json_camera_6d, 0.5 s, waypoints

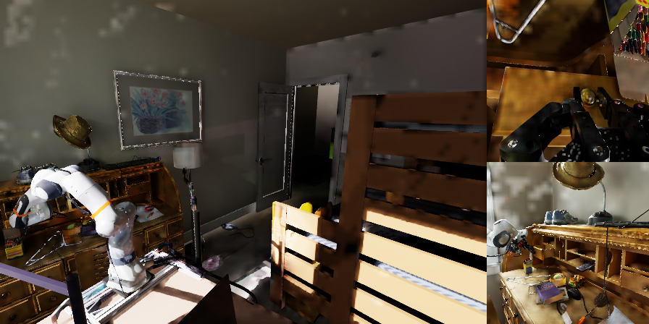R -1398 392 1488, -58 60 55, -56 19 -80, 22. Camera 919, 0 -97 -23
{"arm": {"position": [-1.398, 0.392, 1.488], "rotation": [0.586, 0.778, -0.228, -0.563, 0.189, -0.805], "gripper": 0.022}}

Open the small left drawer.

{"arm": {"position": [-1.398, 0.391, 1.489], "rotation": [0.586, 0.778, -0.228, -0.563, 0.187, -0.805], "gripper": 0.004}}
